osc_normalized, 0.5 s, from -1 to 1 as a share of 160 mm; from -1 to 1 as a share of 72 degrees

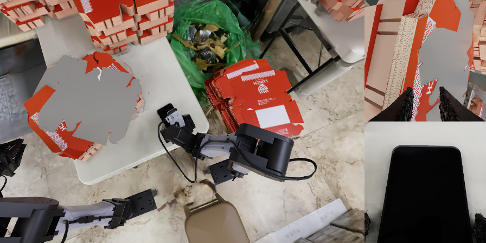R 266 -49 169, 73 15 -66, 20 -98 0, 93. L 325 465 340, 70 -41 -58, 44 -40 81, 26. Camera 42 -11 984, 25 -9 -96, -34 -94 0

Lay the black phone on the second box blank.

[0.000, 0.000, 0.000, 0.000, 0.000, 0.000, -1.00, 0.000, -0.003, 0.000, -0.002, -0.001, 0.000, 0.44]
